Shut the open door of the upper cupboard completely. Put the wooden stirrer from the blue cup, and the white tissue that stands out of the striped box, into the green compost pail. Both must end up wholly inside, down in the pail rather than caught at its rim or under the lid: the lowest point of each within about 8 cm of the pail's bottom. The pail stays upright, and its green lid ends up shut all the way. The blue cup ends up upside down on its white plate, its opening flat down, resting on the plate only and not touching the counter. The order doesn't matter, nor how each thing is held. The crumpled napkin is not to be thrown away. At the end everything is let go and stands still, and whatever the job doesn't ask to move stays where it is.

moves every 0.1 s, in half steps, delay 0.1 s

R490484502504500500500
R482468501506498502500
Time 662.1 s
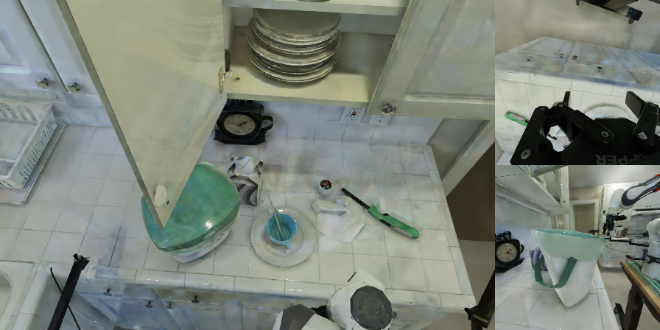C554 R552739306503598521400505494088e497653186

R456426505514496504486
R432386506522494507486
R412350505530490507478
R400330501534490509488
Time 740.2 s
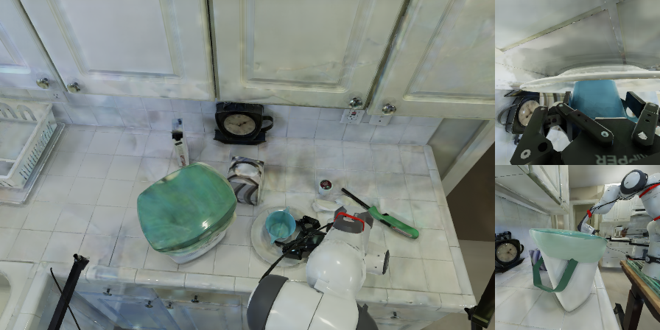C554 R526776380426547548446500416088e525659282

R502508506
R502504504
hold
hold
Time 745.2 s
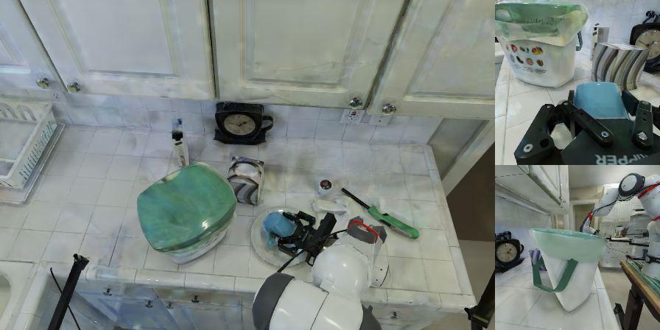C554 R520763381418517555555497583077e527661283

R518544487
R525554481494498500490
R527564477492498496490
R527572475490498492490
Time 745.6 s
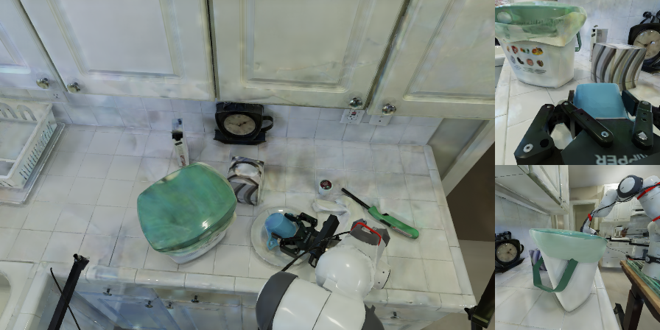C554 R522764380418515555556499583077e529662283

R525578475490496490490
R515578476488494484490
R509576478485494480490
R498566484481492473490
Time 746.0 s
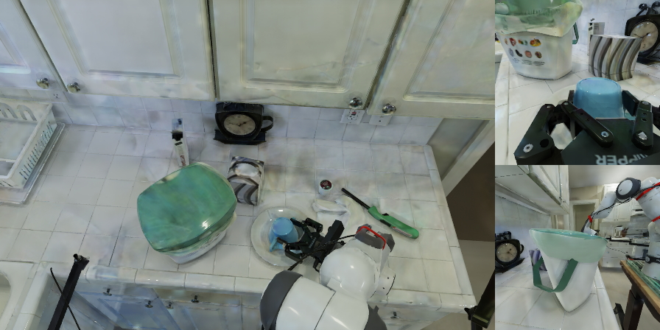C554 R526768378420518557558500582077e530663284

R496568484477492465490
R496572484473494459490
R497574482473496459490
R497574480477496467490
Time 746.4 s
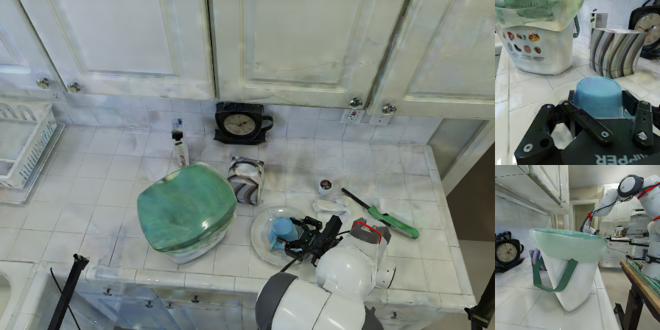C554 R526768379420527554556500583077e528661282

R497572476481498475490
R499572474485498482490
R499570474486496484490
R499570474486496486490
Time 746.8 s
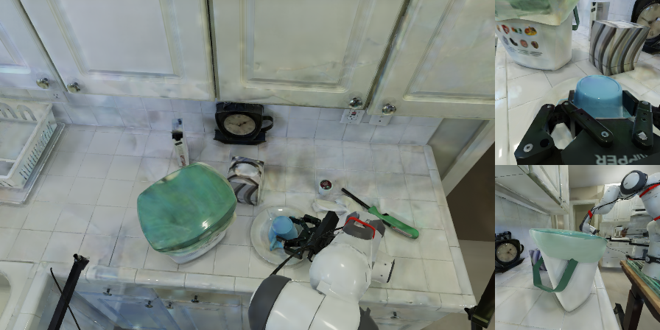C554 R526769380422534553556499583077e525659281

R499570474486496486490
R499570474486496486490
R499570474486496486490
R501560476492496492490
R501548478496498498490
R505530482506498510490
R506512488513498520490
R506506490515498522490
R506500494515498522490
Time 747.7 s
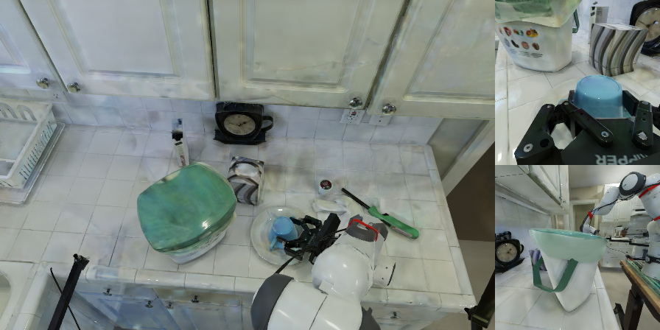C554 R527768379421529554557499582077e527660282

R504500498510498514490
R500500500506498510490
R500502502504498506490
R498502502502498504490
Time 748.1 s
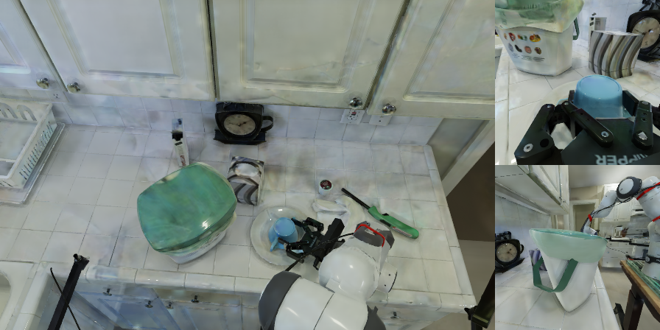C554 R527768378420522556557499582077e530662283

R498502502502498504514
R498502502502498504511
R500502500502498504511
R500500500502498504506
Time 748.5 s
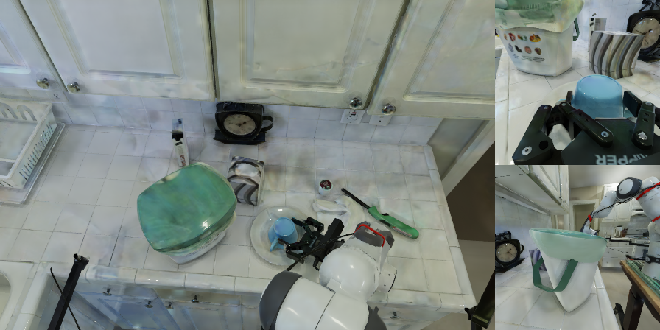C554 R527769379420521555557499582085e530663284

R502496500
R502494500
R500494500
R498496498
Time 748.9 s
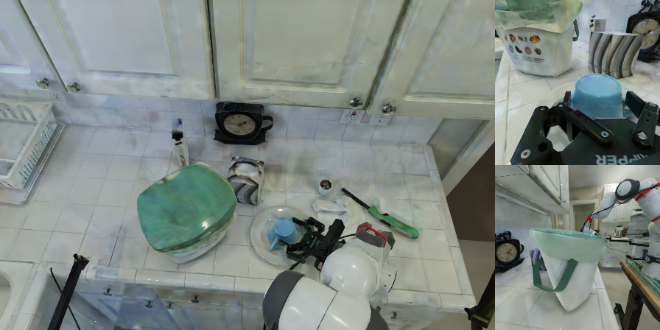C554 R527769379419519555556500583088e531664284

R498498496
R498498496
R498498496
R498482496
R498466496
R500436496
R500410496
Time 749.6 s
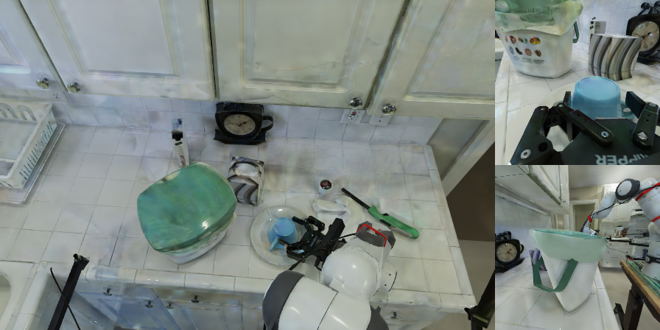C554 R527767379419519555556499583088e531663283

R506394488488500488500
R511388480481500477500
R515392474473504465500
R515398472469506459500
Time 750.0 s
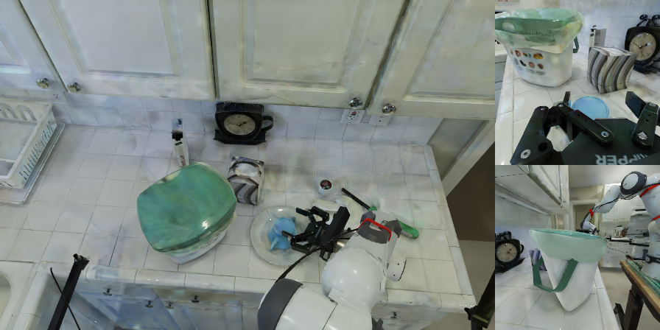C554 R530754380419525553554497584088e528656276

R507412472469506461500
R505426472473506465500
R503452474479508473500
R503474478483508481500
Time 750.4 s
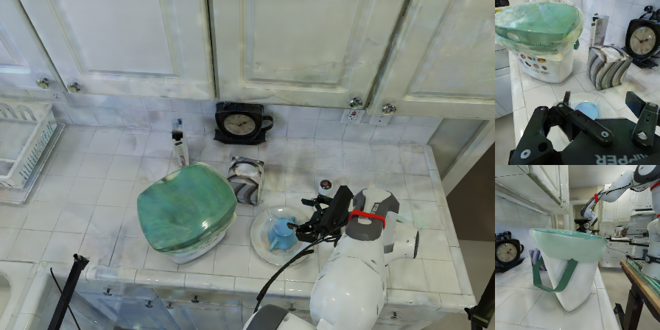C554 R532739378425546548553497585088e521647264

R501494482488508490500
R498504486490506494500
R498508488492506496500
R498506490494506496500
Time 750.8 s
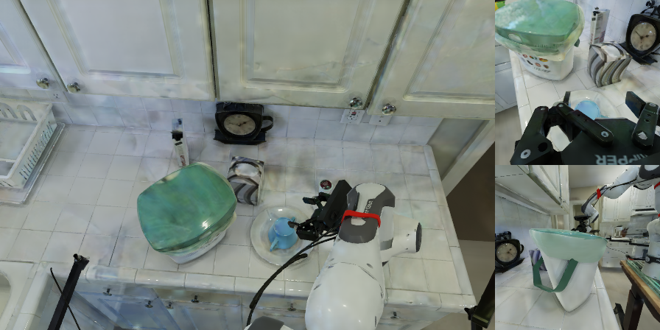C554 R532736377428551547553498585088e519645260

R498504492494506496500
R498504492496506496500
R496500492496504498500
R496498494
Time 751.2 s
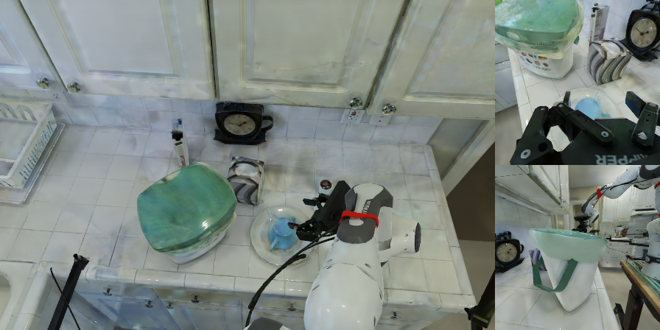C554 R533738376429553547555499584088e519645260

R498496496
hold
hold
hold
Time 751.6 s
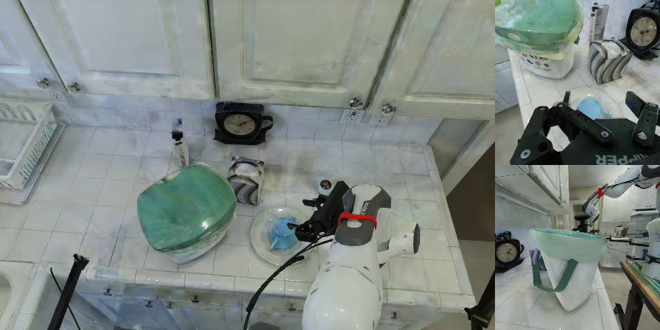C554 R532737376430553547555499583088e518644258

hold
hold
hold
hold
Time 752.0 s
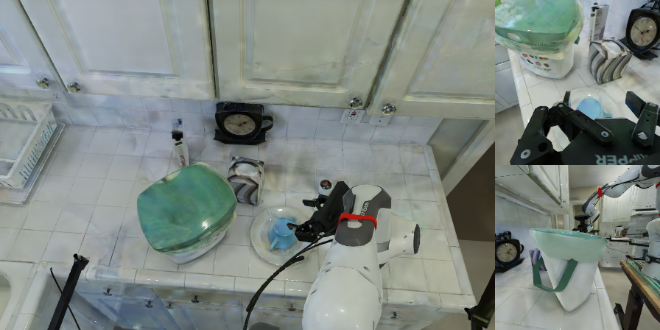C554 R532737375430553547556499583088e518644258

hold
hold
hold
hold
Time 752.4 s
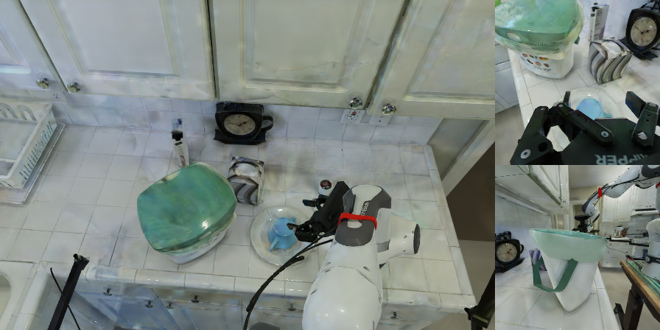C554 R532737375430553547556499583088e518644258

hold
hold
hold
hold
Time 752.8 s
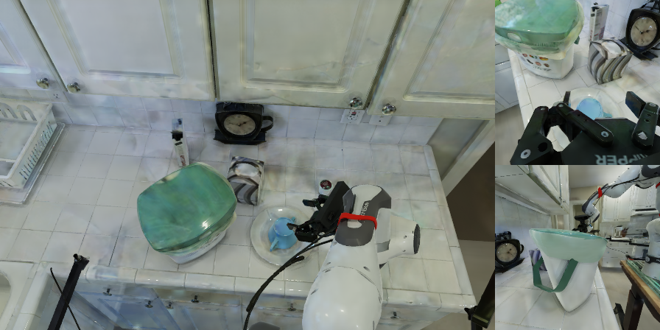C554 R532737375430553547556499583088e518644258

done
